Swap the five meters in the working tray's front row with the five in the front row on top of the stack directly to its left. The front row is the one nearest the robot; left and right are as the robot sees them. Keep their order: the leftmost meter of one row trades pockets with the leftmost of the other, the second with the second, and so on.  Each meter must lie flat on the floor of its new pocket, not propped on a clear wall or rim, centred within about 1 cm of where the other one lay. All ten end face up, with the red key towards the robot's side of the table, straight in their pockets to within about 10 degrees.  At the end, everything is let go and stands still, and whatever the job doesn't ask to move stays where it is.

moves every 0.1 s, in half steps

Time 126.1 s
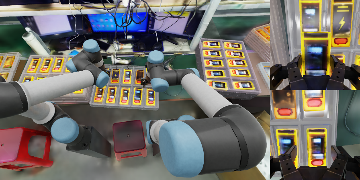C562 R521707365500600500600500491068 L441704383499600499600501493055

R344562448 L331400476501494498490
R378550457 L308424473501494498490
R420532471 L292452470503494500490
R451518484 L282474467
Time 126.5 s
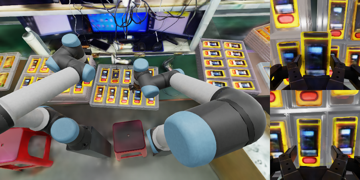C562 R506714359500600500599500490068 L419694381500600499600500495055

R475510493 L276490465500494500490
R486504499 L275498463
R493502502 L273502462500494500490
R496500502 L273504462
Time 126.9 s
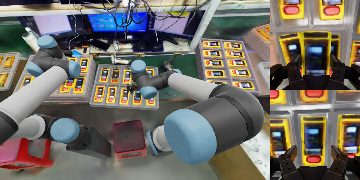C562 R503715358500600500599499490068 L392693377500600499600500497055

L286504465
L299502468
L340500475502496501490
L376500481
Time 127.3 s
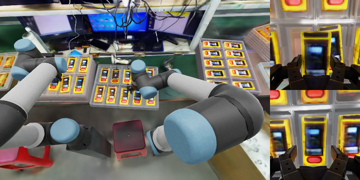C562 R503715359500600500599500490068 L368694373500600499600500499055

L419498488
L451498496
L474496500
L487496503
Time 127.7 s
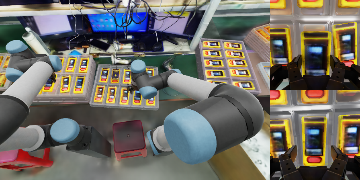C562 R503715359500600500599500490068 L361695371500600499600500500055

L492496504
L495496503
L496496505
L497496503
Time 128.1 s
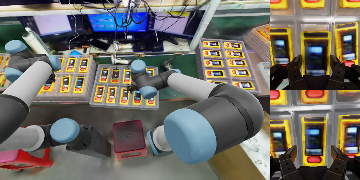C562 R503715359500600500599500490068 L360694372500600500600500500055

hold
hold
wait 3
L503512500
L503524500
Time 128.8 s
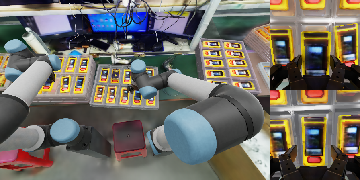C562 R503715359500600500599500490068 L360694372499600500600501500055

L503540500
L503552500
L503558500
L504560498
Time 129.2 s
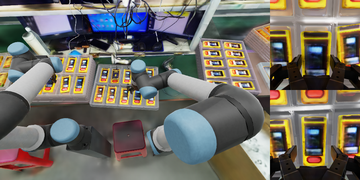C562 R503715359500600500599500490068 L360699372499600500600501500055

L503552497
L503542497
L504530495
L504522495
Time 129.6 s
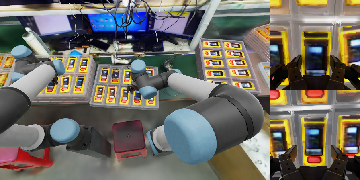C562 R503715359500600500599500490068 L360704373499600500600501500055

L504514495
L503510497
L503508497498502499514
L503504497498502499513
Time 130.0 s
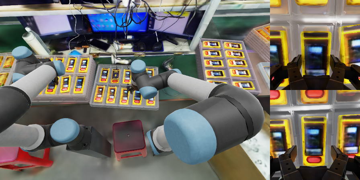C562 R503715359500600500599500490068 L360705372499600500600501500055

L503490497498502499513
L503472497498500499513
L503462497498500499510
L502454501
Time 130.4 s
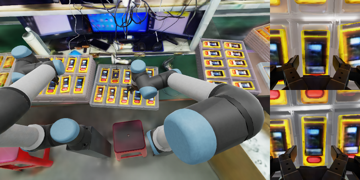C562 R503715359500600500599500490068 L360703372500600499600500499068

L506452502501498498500
L512454504503496500500
L543460504503492500500
L574464504503490500500
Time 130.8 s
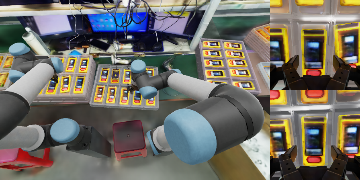C562 R503715359500600500599500490068 L362698372500600499600500501068

L601478502502486501500
L619490499500484500500
L607500499500486500500
L589504498500488500500
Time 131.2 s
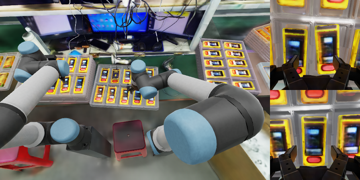C562 R503715359500600500599500490068 L375697372500600499600500507068

L558504498500492500500
L537502499
L520500498
L511498499
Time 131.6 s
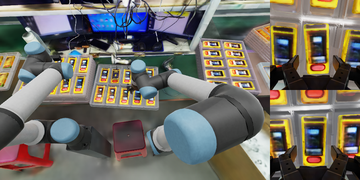C562 R503715359500600500599500490068 L380697372500600499600500509068

L506498499
hold
hold
hold
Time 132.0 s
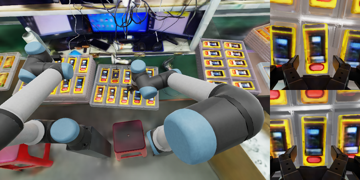C562 R503715359500600500599500490068 L381697372500600499600500510068

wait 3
R500502500500502500494 L500502500500500500494
R500504500500502500494 L500504500500500500494
R500506500500502500494 L500506500500500500494
R500508500 L499508502
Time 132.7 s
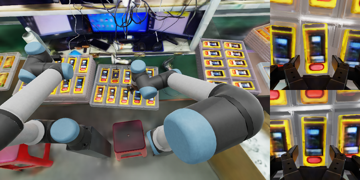C562 R503715359500600500599500489062 L381697372500600499600500510063

R501508498 L499508502
R501508498 L500510503
R501508498 L500510503500498500500
R501508498 L500508503
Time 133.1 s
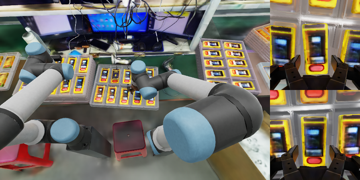C562 R503716359500600500599500489062 L381698372500600500600500510062

R501508498 L500508503
R501508498 L500508500
R501510498 L500510500
R501510498 L500510500
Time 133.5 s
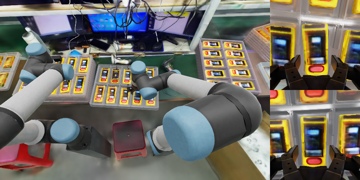C562 R503716359500600500599500489062 L381699372500600500599500510062

R500510500 L502510501
R500510500 L500510503
R500510500 L500510503
R501508498 L500508503
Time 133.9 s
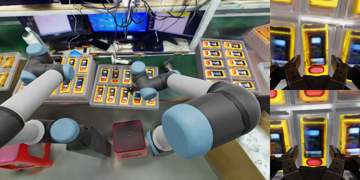C562 R503717359500600500599500489062 L381700372500600500599500510062

R501508498 L502508501
R501508498 L500508500
R501508498 L500510500
R500508500 L500510500
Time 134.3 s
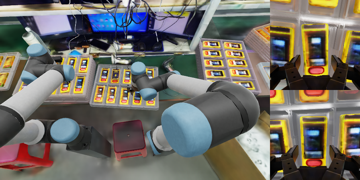C562 R503718359500600500599500489062 L381701372500600500599500510062

R500510500 L500510500
R500510500 L500510500
R501510498 L499510502
R501508498 L500508503
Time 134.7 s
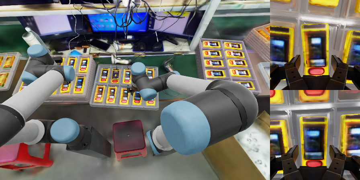C562 R503719359500600500599500489062 L381702372500600500599500510062

R501508498 L500510503
R501508498 L500510500
R500508500 L500510500
R500510500 L500510500
